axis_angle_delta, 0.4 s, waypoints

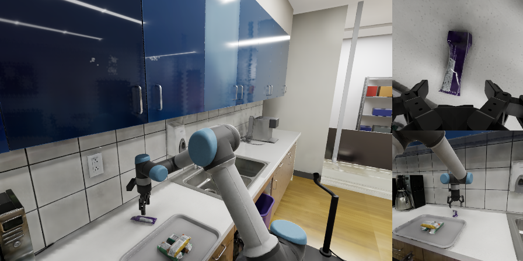R 687 56 76, 0 0 -100, 57 -82 0, 85. Camera -75 666 727, 56 -80 -23, -82 -57 0

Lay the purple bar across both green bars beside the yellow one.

position: 1.5 1.3 -5.1; rotation: 0.03 0.03 -1.00 9.4; gripper: 7.2
